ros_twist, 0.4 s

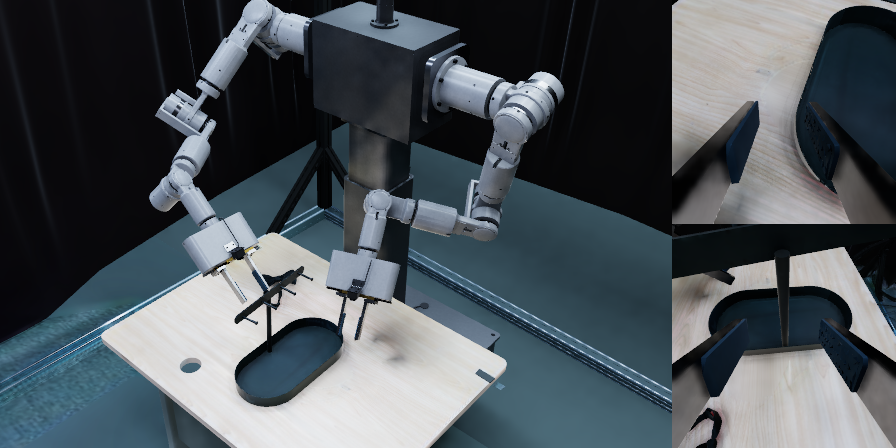R 475 13 153, 5 78 -62, 100 -6 -1, 56. L 366 214 74, 62 24 -74, 37 -93 0, 36. Base. Camera 1365 1063 1276, -62 -55 -56, -66 75 0

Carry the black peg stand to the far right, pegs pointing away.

right_twist: {linear: {x: 0.010, y: 0.038, z: -0.024}, angular: {x: 0.03, y: -0.01, z: -0.01}}
right_gripper: {position: 0.056}
left_twist: {linear: {x: 0.011, y: -0.013, z: -0.026}, angular: {x: 0.00, y: 0.00, z: 0.00}}
left_gripper: {position: 0.036}
cmd_vel: {linear: {x: 0.000, y: 0.000}, angular: {z: 0.000}}
